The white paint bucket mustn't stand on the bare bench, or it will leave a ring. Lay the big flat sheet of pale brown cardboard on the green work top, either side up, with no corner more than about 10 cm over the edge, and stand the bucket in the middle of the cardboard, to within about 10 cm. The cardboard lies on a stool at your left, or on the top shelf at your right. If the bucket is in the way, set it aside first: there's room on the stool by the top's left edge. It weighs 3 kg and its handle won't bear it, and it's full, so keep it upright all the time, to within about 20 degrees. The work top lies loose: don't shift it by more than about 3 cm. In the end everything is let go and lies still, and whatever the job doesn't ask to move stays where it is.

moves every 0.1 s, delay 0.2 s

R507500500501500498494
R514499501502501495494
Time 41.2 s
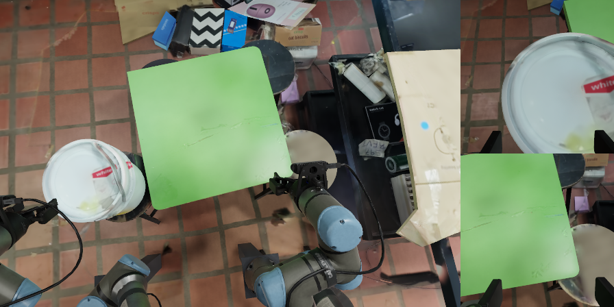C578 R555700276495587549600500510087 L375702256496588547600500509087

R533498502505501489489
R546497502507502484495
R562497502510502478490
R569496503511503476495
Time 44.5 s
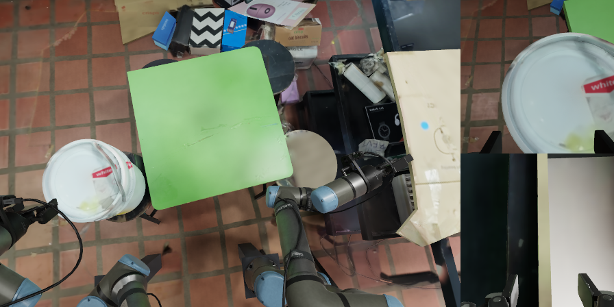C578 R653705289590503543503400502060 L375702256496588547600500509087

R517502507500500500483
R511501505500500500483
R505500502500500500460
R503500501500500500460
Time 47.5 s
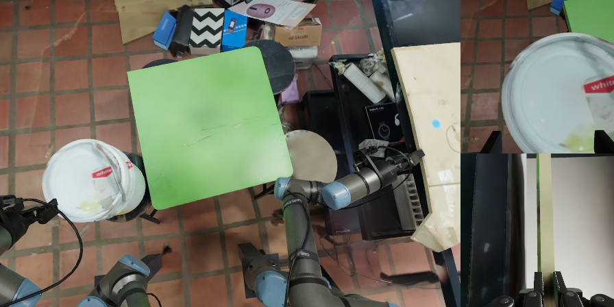C578 R657695290590501543501400501013 L375702256496588547600500509087

hold
R493499503500498500490
R487498505500496500490
R468496510500491499490
R455494514501487499490
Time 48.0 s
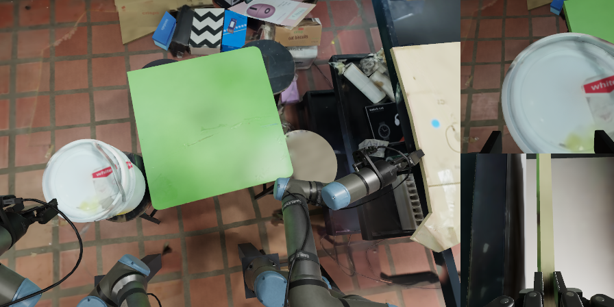C578 R656694291590501544501400501013 L375702256496588547600500509087

R438492519501483500490
R433491520501481500490
R428491522500480500490
R428491522500480499490
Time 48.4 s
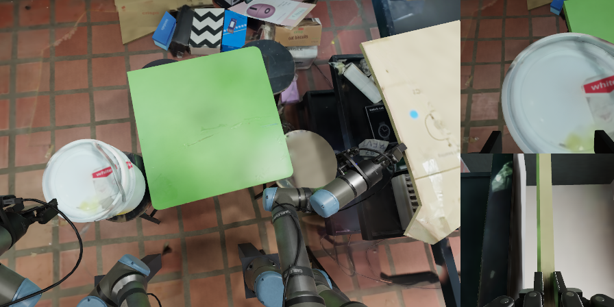C578 R636692297579501561501400500013 L375702256496588547600500509087

R428492521500480500490
R428494520500479500490
R429498517500478500490
R429502515500477500490
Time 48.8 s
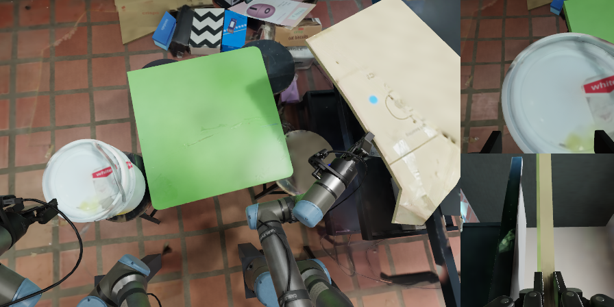C578 R609689305561500579500400501013 L375702256496588547600500509087

R429506512500476500490
R429507510500476501490
R430508509499476501490
R430509509499476500490
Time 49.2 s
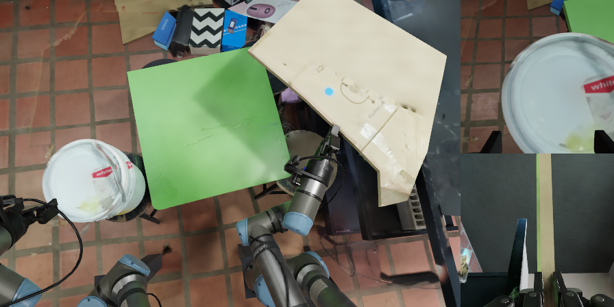C578 R583691310535501594500400501013 L375702256496588547600500509087

R433516508499476500490
R434522507498476500490
R440535506496477501490
R444543505495478501490
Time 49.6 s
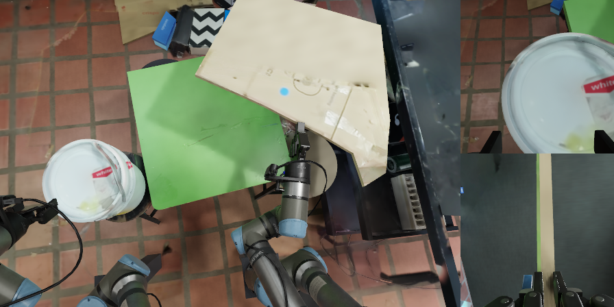C578 R561695313509502600500400502013 L375702256496588547600500509087

R448552504494479502490
R450554503494480501490
R454558502494482501490
R458559501494483500490
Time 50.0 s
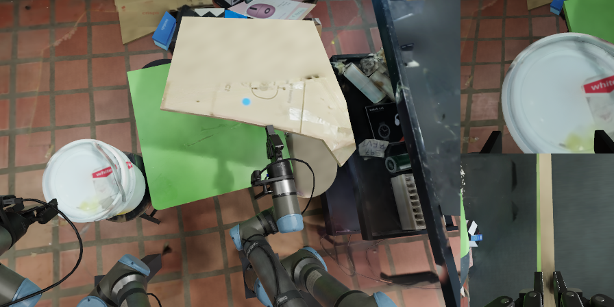C578 R541711315480509598500400509013 L375702256496588547600500509087

R466562499494487500490
R473563498495490499490
R479566497495493498490
R481566496495494497490
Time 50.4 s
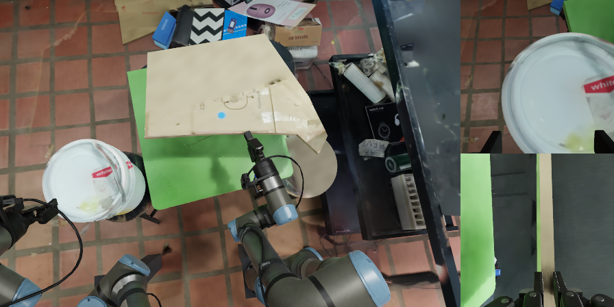C578 R526733316461516591498401516013 L375702256496588547600500509087

R483561495495495497490
R485554496496496498490
R489537497497497499490
R493525498
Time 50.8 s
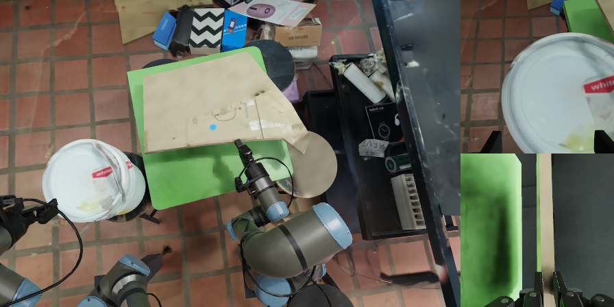C578 R519756314456523587493403522013 L375702256496588547600500509087

R496509499
R498504500
hold
hold
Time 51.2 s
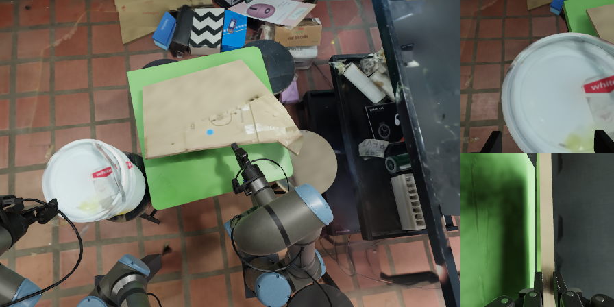C578 R517765314454526585492403525013 L375702256496588547600500509087

hold
R500502500
R500505500
R500513500
R500518501
R500523500
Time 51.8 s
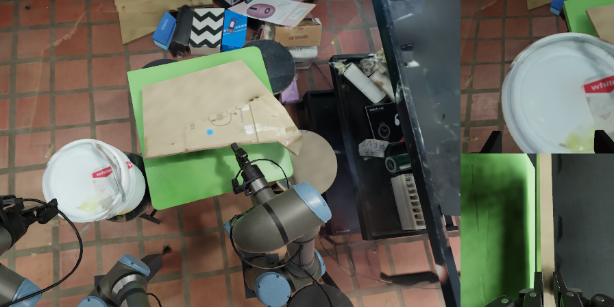C578 R517766314454525585492403524013 L375702256496588547600500509087

R500524500
R500520499499499499517
R500516500499499499517
R501511499498499498530
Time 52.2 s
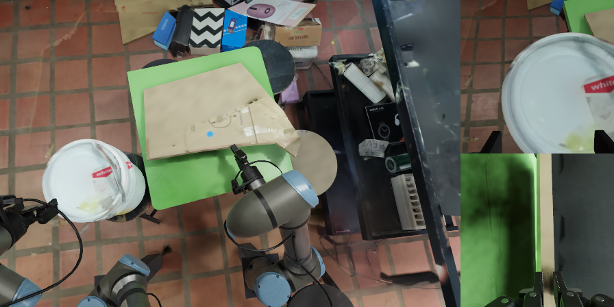C578 R517774314454525585492403524013 L375702256496588547600500509087

R502511498498500497522
R503511496496500496517
R503513495495500495505
R504516493493499495508
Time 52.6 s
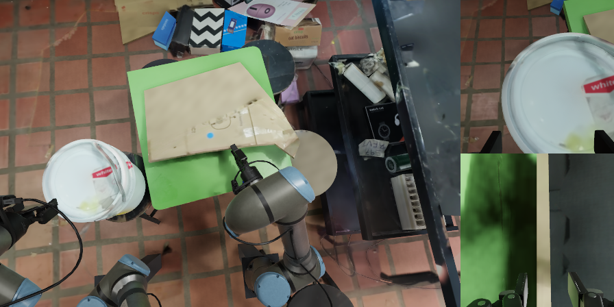C578 R517778313454528584489404526043 L375702256496588547600500509087

R505517491492499494500
R506518490491499494508
R506518490491500493505
R506518490491500494500
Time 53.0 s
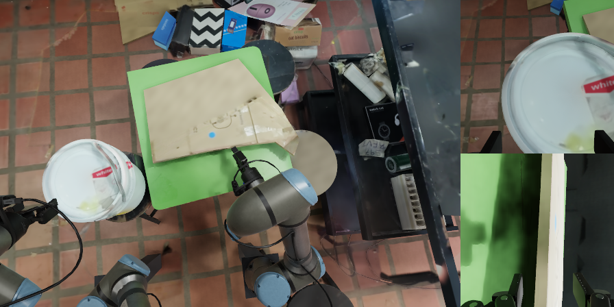C578 R519784311455538581483408534052 L375702256496588547600500509087

R506518489491500494500
R505517489491499495492
R506517489492499495493
R506515489492500495490
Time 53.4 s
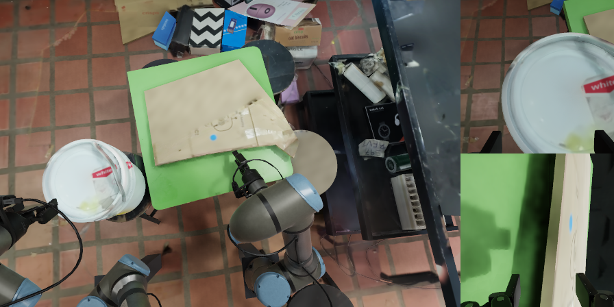C578 R521791307459552575475415546056 L375702256496588547600500509087

R507515489493500495500
R507512487493500496500
R508511485494500497500
R510507482494500497500
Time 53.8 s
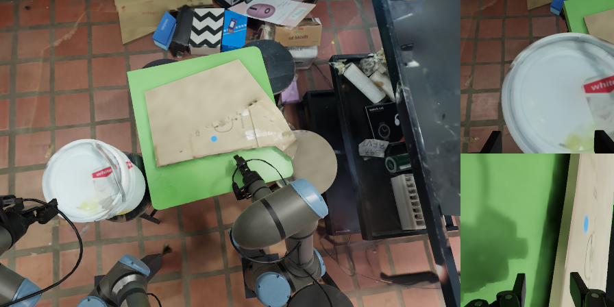C578 R523796303462561570470421553046 L375702256496588547600500509087

R511505481495500497500
R511503482496500498500
R510503483497500498500
R507503488
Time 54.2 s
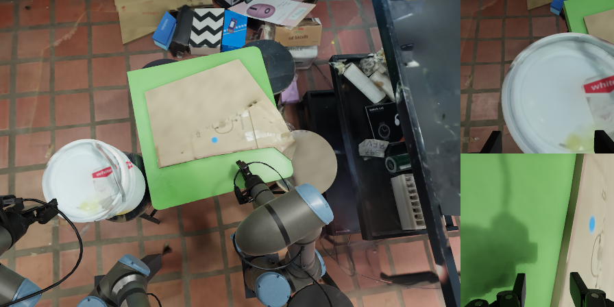C578 R526798297464566566468425558046 L375702256496588547600500509087

R505502492
R502501496
R501501497
hold
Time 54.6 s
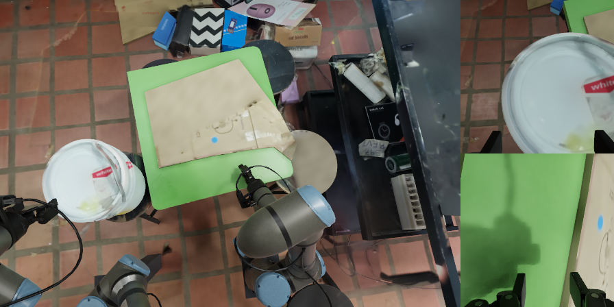C578 R528799293465568565467426559046 L375702256496588547600500509087

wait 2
R501497499 L493500500500502500492
R501494499 L486501501501505500492
R501485497499500500500 L466501503501511500484
R501478496 L451502504502515500492
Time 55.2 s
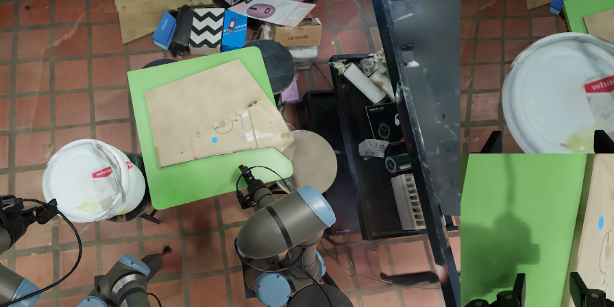C578 R529798293465568565467426559046 L373703256496588547600500508083

R492472496496501504511 L432503504502520499484
R483472497494501507511 L426504504503523499492
R467474499490502513520 L423507504504525499490
R457476500488502515510 L426510504504525499500
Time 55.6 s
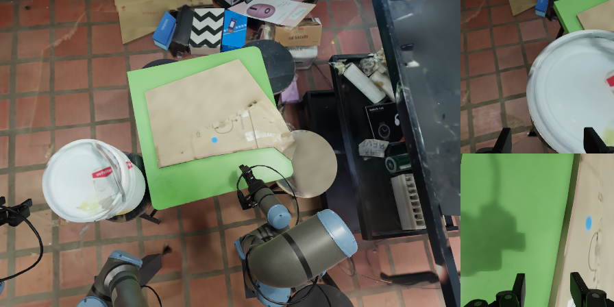C578 R526789291462569562471428563057 L351704258509587549599499483062

R448479502485503518520 L436525502505525497500
R446479502484503519510 L443537500506526496500
R446480503484503520519 L455555497508527494500
R446480502484503520510 L460562495508528493500
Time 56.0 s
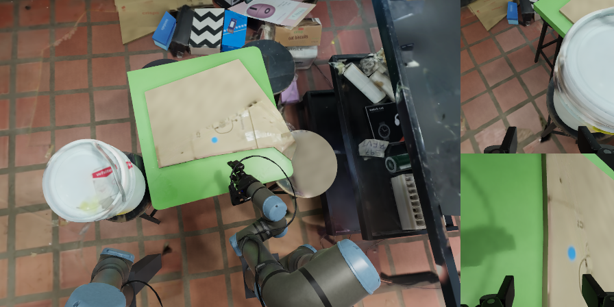C578 R512782292451570553485434573072 L329710259525584549590499456062

R445484501484502519510 L465569494508528492500
R444488499483501518500 L464569493508528492500
R444498496483497515500 L468571494508526492500
R444505493483494514500 L473571495508525491500
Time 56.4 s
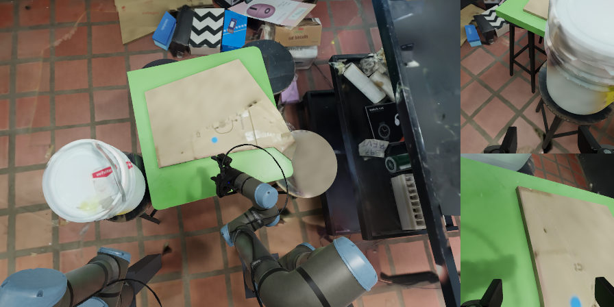C578 R489774293434564539505451587087 L313736257552574542565498424062

R444515489483491512500 L486572498507520490500
R443519487483490511500 L497573500507517489500
R443522487483488510500 L511575502506512489500
R443522487483488511500 L517577504505510488500
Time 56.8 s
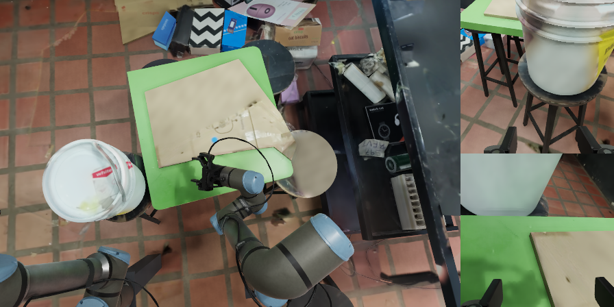C578 R468778289421558519502472596087 L306762256570563532542499409062

R445522487483489511500 L522577505504509487500
R445521487484489510500 L521576506505508487500
R451519491487490508500 L523572505505508488500
R456518494490491506500 L524568506504506489500
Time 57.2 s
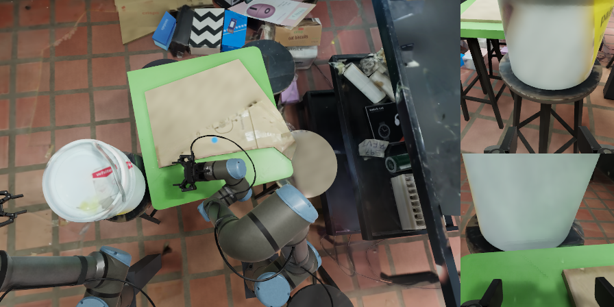C578 R450785285413550498492490599087 L312786257582551527532499405062

R464516498495493503500 L527558507503505491500
R468515500498494501500 L528550507503503492500
R474513501499495500500 L529538507502502494500
R477512501499495500500 L527531507501500495500
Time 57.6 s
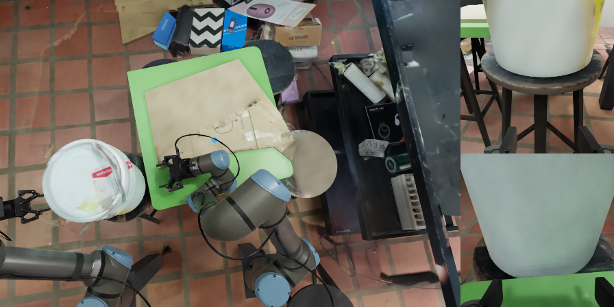C578 R435791284411543484482500598087 L321810259589539523525500403062

R484508501500496500500 L520519505500500497500
R489506501 L513513503
R496503500 L506506501
R498502500 L503503501
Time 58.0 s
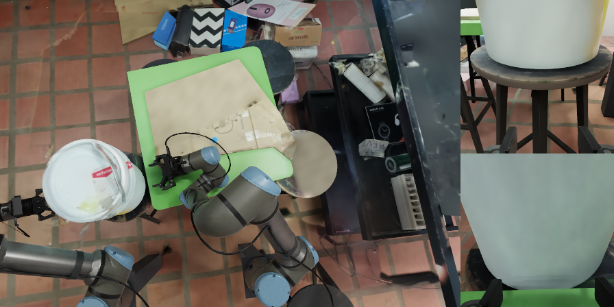C578 R427795284412543479476500597087 L329820261592533523524500403062

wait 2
R497501499
R493501498
R488502497500501500500
R485502497
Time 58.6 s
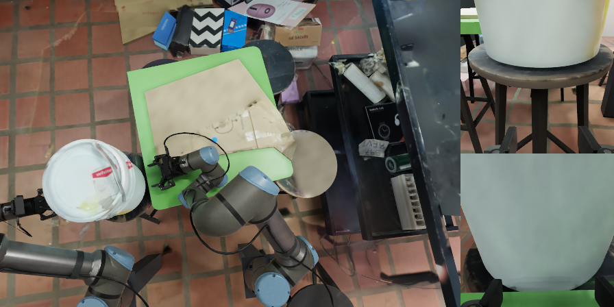C578 R426795284412543478476500597087 L330821262592533522524500403062

R484502496500502500500
R489501497
R489502497
R487502497
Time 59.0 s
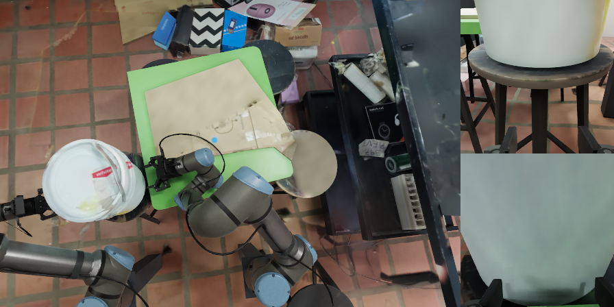C578 R421796283412543480478500597087 L330821262592533522524500403062

R484502496500501500500
R486500496
R487500497
R485499497
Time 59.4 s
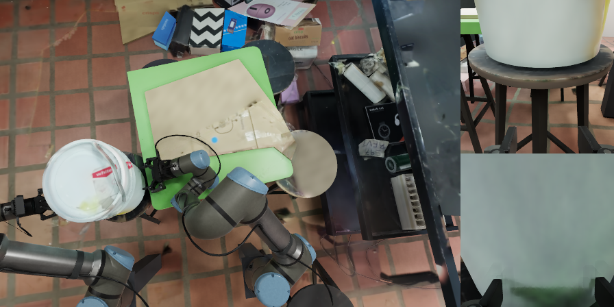C578 R416796282412543481479500598087 L330821262592533522524500403062

R484500497
R488499497
R489500497
R488500497
